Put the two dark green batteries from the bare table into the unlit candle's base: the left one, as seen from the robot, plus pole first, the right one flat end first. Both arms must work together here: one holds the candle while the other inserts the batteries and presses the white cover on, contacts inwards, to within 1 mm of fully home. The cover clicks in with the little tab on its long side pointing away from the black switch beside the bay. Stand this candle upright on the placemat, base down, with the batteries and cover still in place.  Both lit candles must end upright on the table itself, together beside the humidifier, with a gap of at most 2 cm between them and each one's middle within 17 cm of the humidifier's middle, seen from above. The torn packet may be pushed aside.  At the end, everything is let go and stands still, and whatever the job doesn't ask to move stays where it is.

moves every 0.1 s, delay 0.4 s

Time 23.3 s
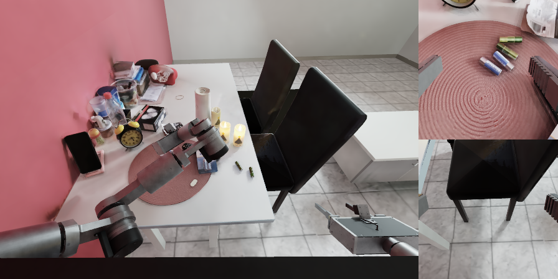C544 R598639318497562578600502503092e616619193 L457629379451570552572499569068e448598294 E500545

B514498489
B517497488
B518496488
B518496487
B518496487
B518496487
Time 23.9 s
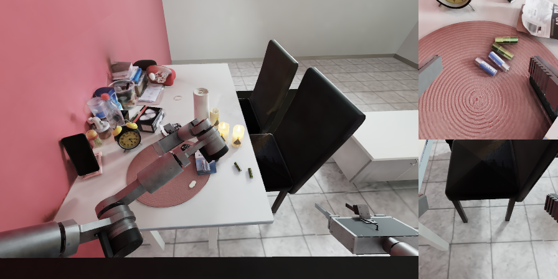C546 R601640317498562578600502501092e618619193 L461630381452570552573499568068e451599296 E500545

B518496487
B518496487
B518496487
B518497487
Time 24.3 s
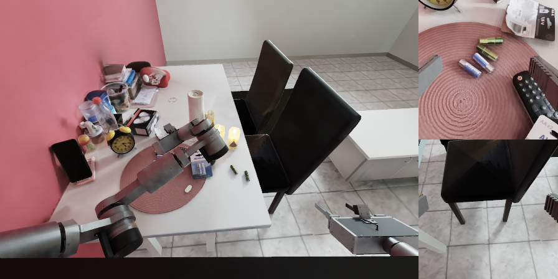C545 R596644315498562578600502501092e613624191 L456634379452570552573499568068e446604293 E500545

B519497487
B519497487
B519496487
B518496487
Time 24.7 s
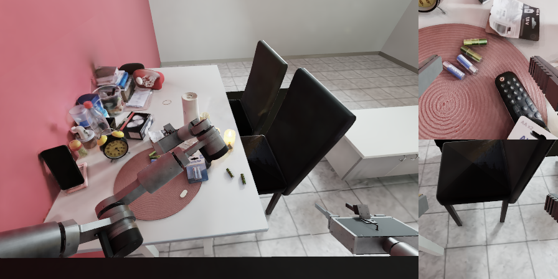C545 R597638318497562578600502503092e616618193 L456628379451570552572499569068e447597294 E500545

B518496488
B518496488
B518496488
B518496487
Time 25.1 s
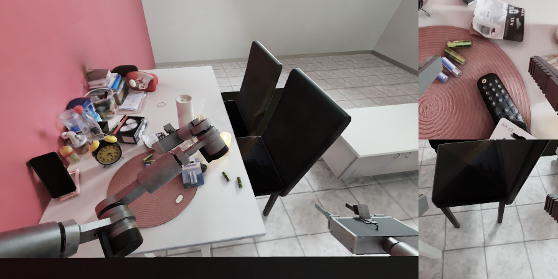C545 R600643318497562578600502502092e618623193 L459634379451570552572499569068e450603294 E500545

B518496487
B518496487
B518497487
B518497487
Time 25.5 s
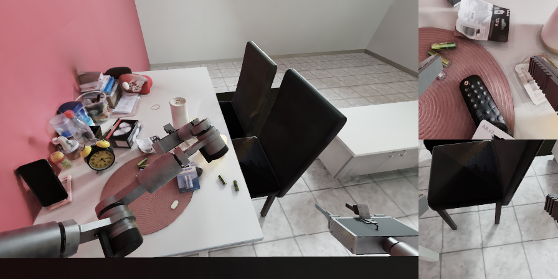C545 R598638316497562578600502502092e615618192 L457628379452570552573499569068e448598293 E500545

B518497487
B518496487
B519496487
B519496487
